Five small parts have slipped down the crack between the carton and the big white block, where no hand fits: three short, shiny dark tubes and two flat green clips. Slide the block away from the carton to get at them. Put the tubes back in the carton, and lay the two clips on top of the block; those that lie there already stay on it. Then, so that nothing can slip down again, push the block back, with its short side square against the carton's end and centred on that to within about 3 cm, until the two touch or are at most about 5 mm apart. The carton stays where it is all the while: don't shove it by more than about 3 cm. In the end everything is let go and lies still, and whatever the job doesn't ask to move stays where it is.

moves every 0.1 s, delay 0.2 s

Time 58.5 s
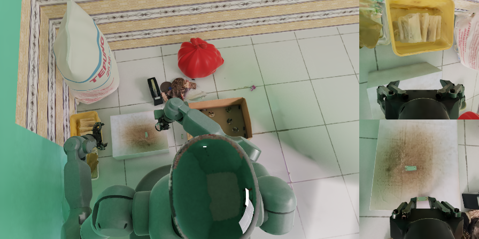C572 R477847353473596504483491598028e567764296 L410840341513588546483456588097e414760221

R496499502
R498499502
R498499502
R499498502
R499498502
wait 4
R499499500500499500514
R499499500500499500511
R506489500501500500509
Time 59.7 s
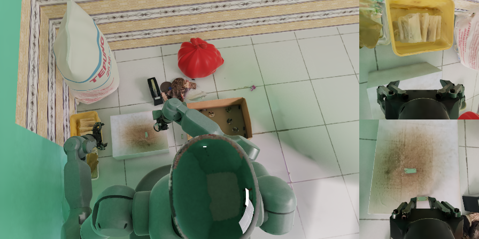C572 R475848353473596504483491598028e567764297 L410840341513588546483456588097e414760221

R512480500
R524484502504500497500
R534492503506500495500
R536496500506500495500
R536505498504501494500
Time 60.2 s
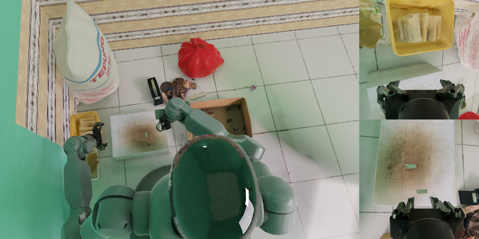C572 R481842354476597507483488598038e572764297 L410840341513588546483456588097e414760221

R534511496503501494500
R531513496502502495500
R524520495499503495500
R517528493496504495500
R515533492495504495500
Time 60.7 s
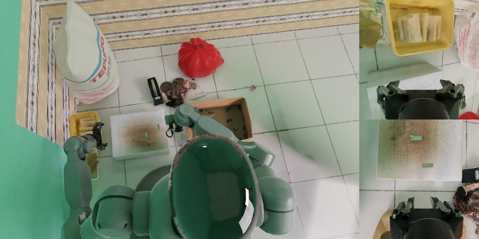C572 R498846353486598514483484597038e581766291 L410840341513588546483456588097e414760221

R513533492496503495500
R511529493496503496500e486506491
R508524494496502497500e486506492
R505519494496502498500
R504514497498502498500
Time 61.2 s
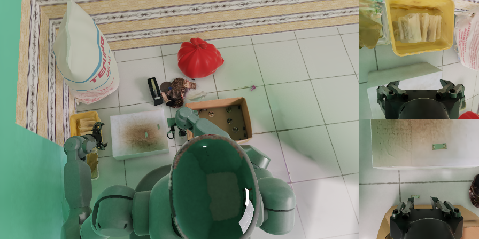C572 R505861349495600508488492599038e577768288 L410840341513588546483456588097e414760221

R504511497
R504510497499501499500
R504509497498501498500
R502508498
R501507499499501499500
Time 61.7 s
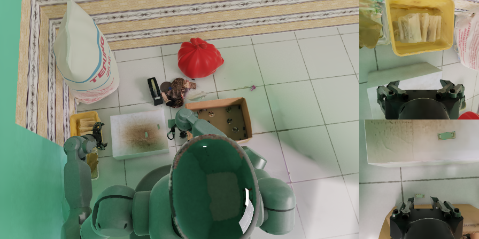C572 R507868348498600504491496600038e573769287 L410840341513588546483456588097e414760221

R503507498
R503507498499501499500
R501504499e494502497
R500502499e495502497
R498500498
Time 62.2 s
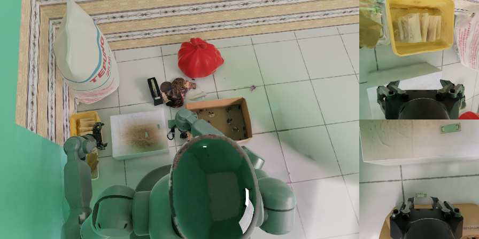C572 R508870347500600503492497600038e571769287 L410840341513588546483456588097e414760221

hold
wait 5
R500506500
R500510500500499499500
R501511498
R500509499
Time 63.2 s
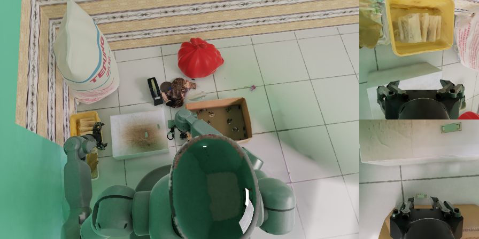C572 R508872347500600503492497600038e570770286 L410840341513588546483456588097e414760221

R500508500
R500508499500499499500
R500507499
R500507500
R500504500
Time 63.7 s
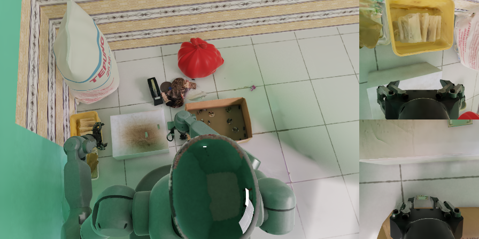C572 R508876347501600503491498600038e567770286 L410840341513588546483456588097e414760221

hold
hold
hold
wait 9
R501501500500500500462
R501501500500500500462
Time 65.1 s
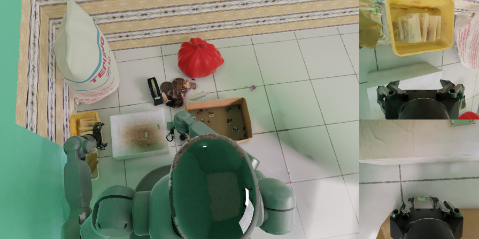C572 R508877347501600503490497600038e566770287 L410840341513588546483456588097e414760221

R501501498499500500473
R501501499499500500473
R501501499499501500473
hold
hold
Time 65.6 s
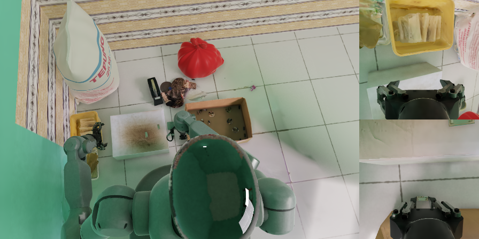C572 R508877347501600503490497600028e567770287 L410840341513588546483456588097e414760221

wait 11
R501488499
R500475499
R493457502503498505490
R487447502505497509490
R484443499507497513490
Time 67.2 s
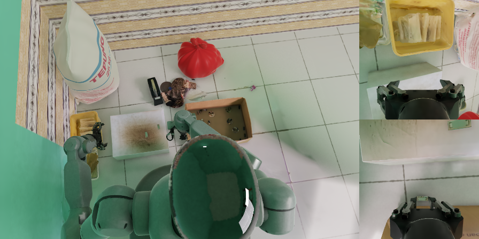C572 R507871345501600501491499600028e570770286 L410840341513588546483456588097e414760221

R480442497508497515490
R471450495506497514490
R461457495505496512490e497506486
R459477494502496508490e482506492
R462492494500497505490
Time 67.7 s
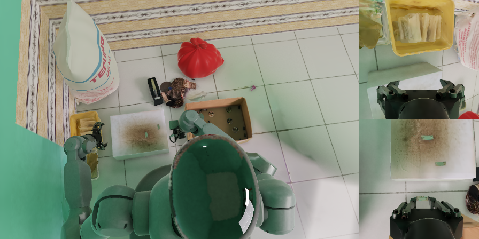C572 R495844343478597511487485598028e581771280 L410840341513588546483456588097e414760221

R471499496
R478500497499499501490
R483499499
R488502500
R491505500
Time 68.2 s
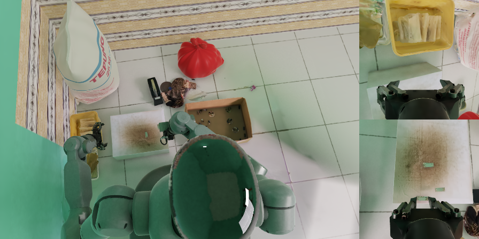C572 R481843341473596509484486598028e573773279 L410840341513588546483456588097e414760221

R493506500500499501490
R493505500
R494504499
R494504499
R494504500
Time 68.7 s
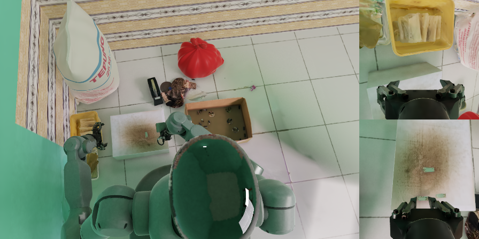C572 R478846341472596509484486598028e570773279 L410840341513588546483456588097e414760221

R495503500
R497500500
hold
hold
hold
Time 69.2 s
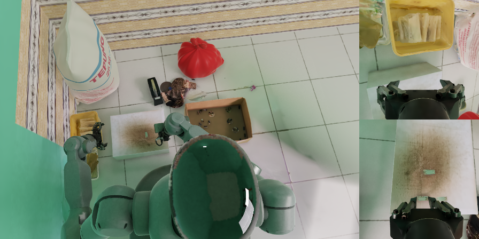C572 R477847340472596509484486598028e568773279 L410840341513588546483456588097e414760222

hold
R499499501500500500518 L500511500
R499498501500500500518 L501522500
R500490501500500500515 L503533498
R502481501500500500505 L502536498
R502480503 L501531497500499500500
R513482508502501500500 L502529498
R524482512 L503530499
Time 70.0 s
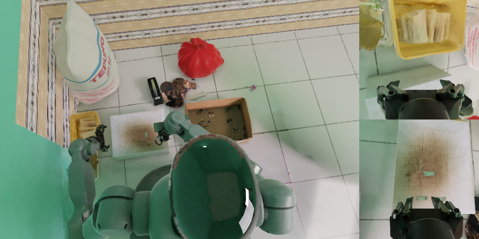C572 R476843340472596508484487598044e570772280 L410853341513587547483456588097e416762223

R528483514 L503528499
R529486516502502500500 L507518499
R532489515502503500500 L513509502
R534490515 L515505504
R535490515501502500500 L518502507
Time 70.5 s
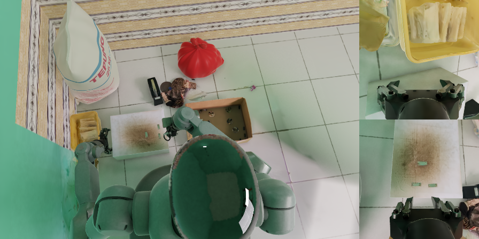C572 R488835345472595511485484598044e579771282 L412865340513588546482456588097e419765226

R535490516501502500500 L523500509
R535490516501503500500 L526498510500502499500
R535490516502503500500 L526498510
R535489516 L525499510e514507505
R533491514501502500500 L525499509501502500500e514507505
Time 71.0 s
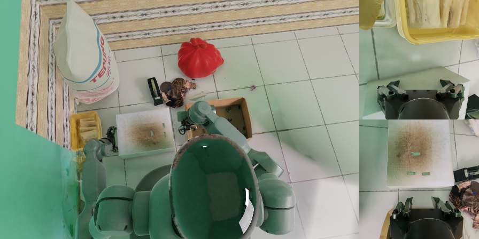C572 R504830352472595514489483598044e590769281 L421866343513588546483456588097e423767227

R529492514 L526499509
R524493511501502500500 L524499509
R518494508 L522498508
R509496504 L518498506
R503499501 L514499504
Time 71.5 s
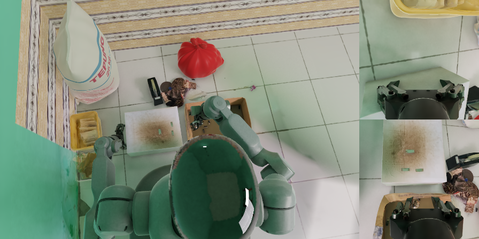C572 R518827357473595516491481598044e598766280 L433866347513588546484456588097e429770229

L514499503
Re505497503 L511499502
Re506496503 L509499502
R502500501 L508499502e496499502
L510499502e496499502
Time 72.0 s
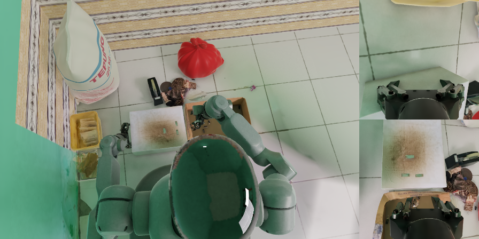C572 R519826357472595516492481598044e599766280 L438866348514588546484456588097e431771230

L510499502
L508499502
L506499502
L505499501
L504499501
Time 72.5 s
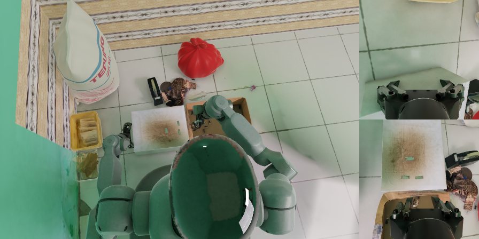C572 R520826358473595516492481598044e600765280 L441866348513588546484456588097e431771230

L504499501
L504499501
L504499501
L503499501
hold
hold
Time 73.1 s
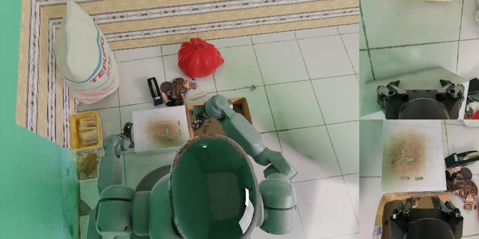C572 R520826358473595516492481598044e600765280 L442866348513588546484456588097e431771230

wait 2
L490493499
L481487497
L477469497
L481456497
L486447501
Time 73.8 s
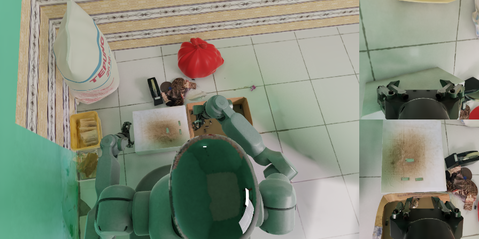C572 R520826358473595516492481598044e600765280 L440861348515587546484456588097e429770229

L488446502
L490456501
L491465501
L493483499
L493494500
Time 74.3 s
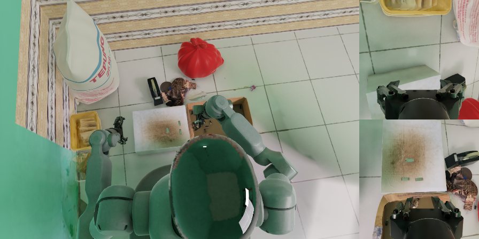C572 R520826358473595516492481598044e600765280 L436838347515587546484456588097e424767226

L495500498
L495501498
L495501499
L495501499
L496500499
L497500499
L498501500
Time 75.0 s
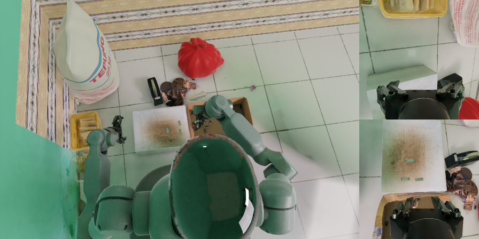C572 R520826358473595516492481598044e600765280 L435835348514587547484455588097e423766225

hold
hold
hold
hold
hold
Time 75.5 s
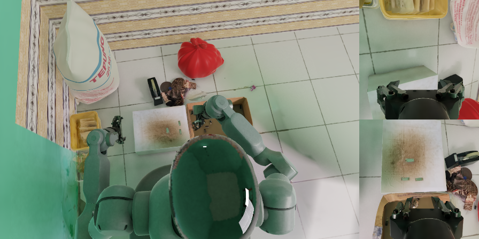C572 R520826358473595516492481598044e600765280 L434835347514587546484456588097e422766225

hold
hold
hold
hold
hold
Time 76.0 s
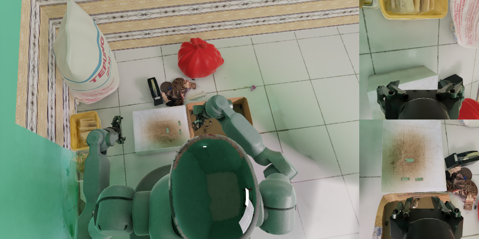C572 R520826358473595516492481598044e600765280 L434835347514587546484456588097e422766225

hold
hold
hold
hold
hold
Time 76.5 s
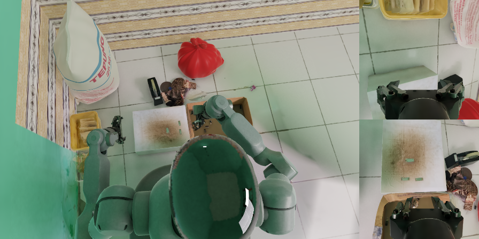C572 R520826358473595516492481598044e600765280 L434835347514587546484456588097e422766226

done
